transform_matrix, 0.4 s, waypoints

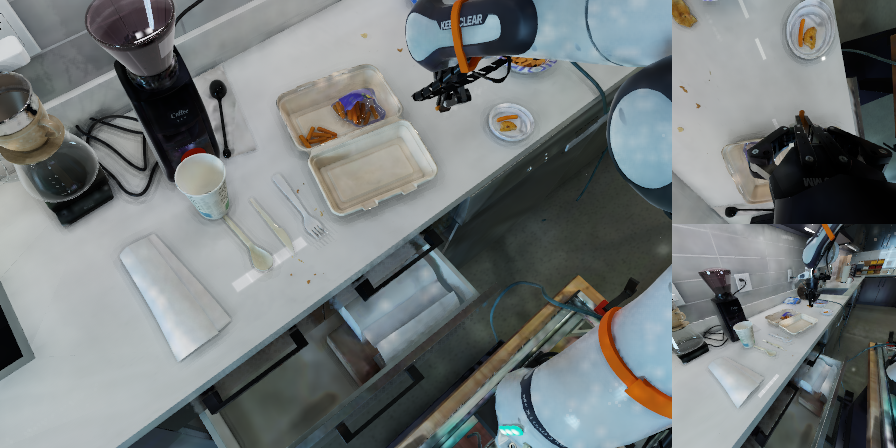R 504 -240 97, -3 -2 -100, -91 41 2, 7. Camera 149 327 836, 34 -29 -89, -63 -77 0
matrix: -0.408 -0.912 -0.027 0.504 -0.912 0.409 -0.022 -0.240 0.031 0.016 -0.999 0.097; gripper: 0.007

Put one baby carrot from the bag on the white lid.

matrix: -0.431 -0.902 0.002 0.412 -0.902 0.431 -0.001 -0.351 0.000 -0.002 -1.000 0.072; gripper: 0.000
